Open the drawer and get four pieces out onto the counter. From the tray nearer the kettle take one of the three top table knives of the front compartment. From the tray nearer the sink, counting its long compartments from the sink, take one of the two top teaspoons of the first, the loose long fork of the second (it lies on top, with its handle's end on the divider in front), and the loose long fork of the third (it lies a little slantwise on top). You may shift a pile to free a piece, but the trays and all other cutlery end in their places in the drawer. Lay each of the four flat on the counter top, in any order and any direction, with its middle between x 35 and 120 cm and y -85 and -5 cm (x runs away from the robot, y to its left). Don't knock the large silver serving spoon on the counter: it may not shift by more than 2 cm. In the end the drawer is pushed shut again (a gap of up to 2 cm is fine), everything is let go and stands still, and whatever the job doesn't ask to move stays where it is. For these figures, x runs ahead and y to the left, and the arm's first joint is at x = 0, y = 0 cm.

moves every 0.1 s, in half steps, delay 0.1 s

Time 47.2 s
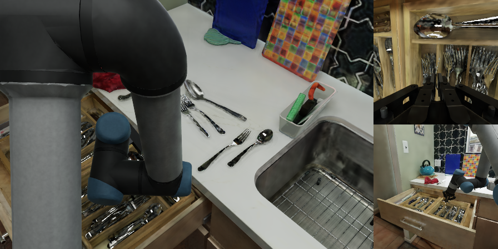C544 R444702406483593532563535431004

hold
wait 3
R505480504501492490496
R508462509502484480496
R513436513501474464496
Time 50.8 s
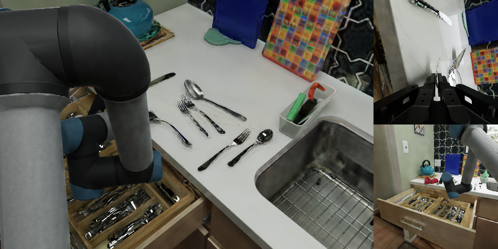C544 R471673433556545570548414518013

hold
hold
hold
hold
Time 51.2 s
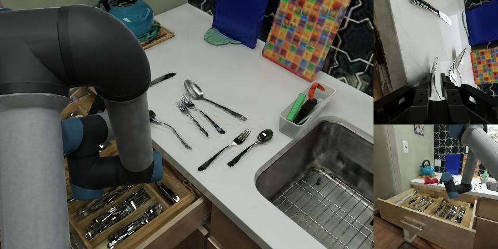C544 R471673433556545570548414518015

R483486480
R466474460
R435464432
R416466420499500498500
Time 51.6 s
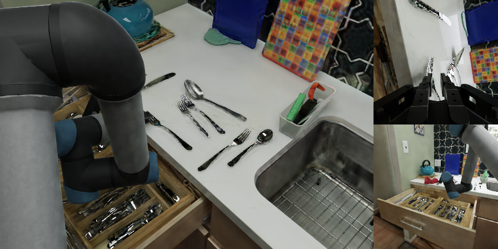C544 R466670427556546569548414518015

R394480415496500498500
R385492420493500497500
R378502422493500497500
R378504422493502497500
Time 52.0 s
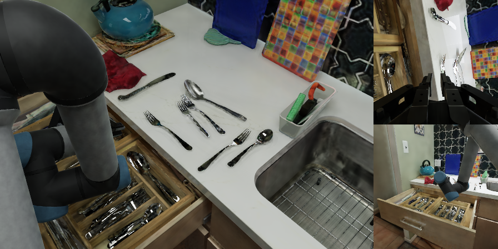C544 R445668412557547568546414522015

R378506422493502497500
R378504422493502497500
R376502424493500497500
R376502424493502497500
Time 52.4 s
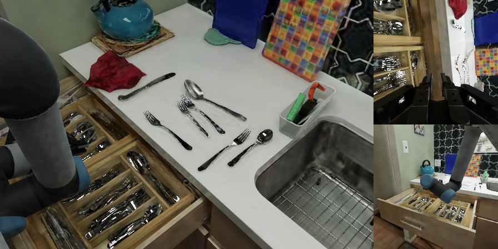C544 R423670397559549564544414526015

R377502425493502497500
R377502425496502498500
R376502424495500499500
R376504424495500499500
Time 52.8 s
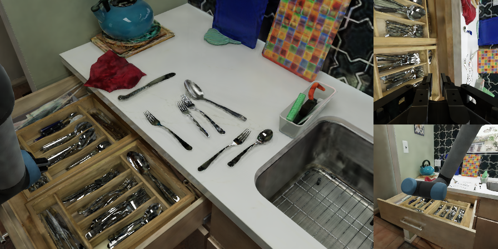C544 R401672383561550561542414529015

R378504422493500497500
R378504422493502497500
R378508422493502497500
R378512422493502497500
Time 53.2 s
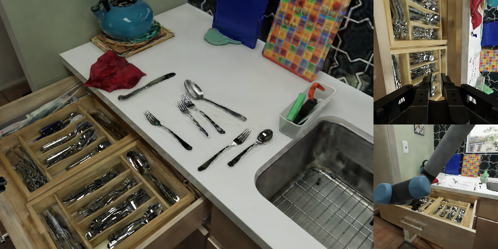C544 R378673369562552558541415533015

R389546437493500497500
R401578450
R434612480
R458620497
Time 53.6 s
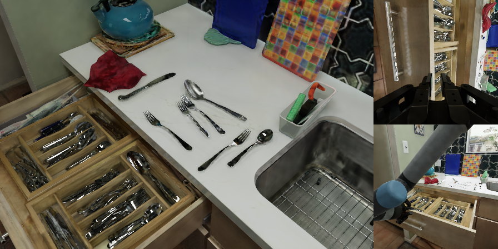C544 R360685360563553557540415535015

R489608513
R505590520
R519562524
R524548523
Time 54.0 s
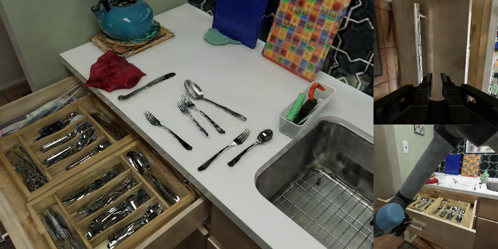C544 R360703363563553557540415535015

R517522513
R509510506
hold
hold
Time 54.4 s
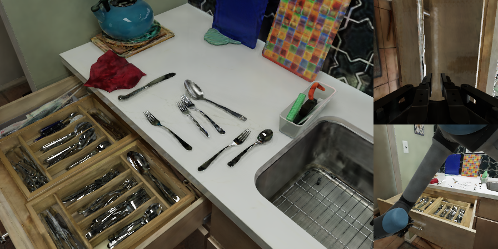C544 R362705365563553557540415535015

R511500510
R521500520
R524500523
R518498517
R509496511
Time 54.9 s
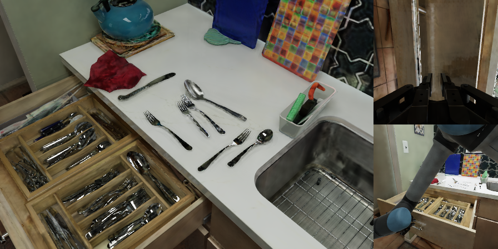C544 R365706368563553557539415535015

R508494509
R505494509
R508494509
R510494513
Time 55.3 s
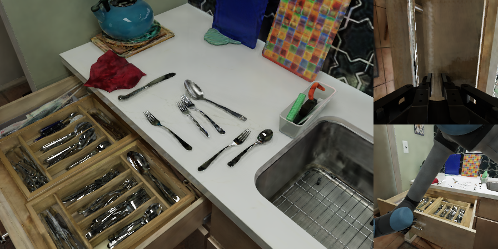C544 R367706370563553557539415535015

R516494518
R528494527
R538494535
R554494549
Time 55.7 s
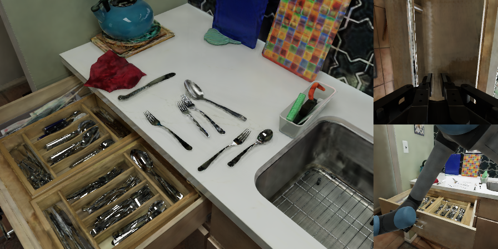C544 R372706374563553557539415535015

R562494558
R572494568
R577494572
R581494575
